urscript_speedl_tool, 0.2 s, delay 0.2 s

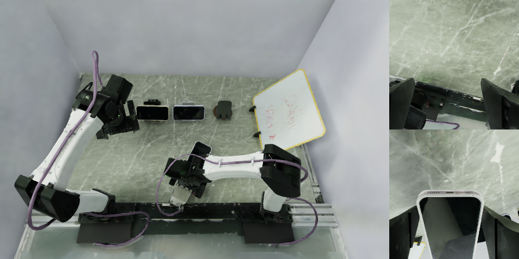R 35 903 355, -9 96 27, -91 -19 37, 76. L -223 718 423, -14 90 40, 95 0 31, 87. Camera 965, 4 85 52, 100 -5 0

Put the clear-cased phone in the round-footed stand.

speedl(in_tool([-0.057, 0.004, 0.004, -0.08, -0.05, 0.71]), a=5) # right
rq_move(154) # right
speedl(in_tool([0.001, -0.001, 0.001, 0.00, -0.01, -0.01]), a=5) # left
rq_move(0) # left
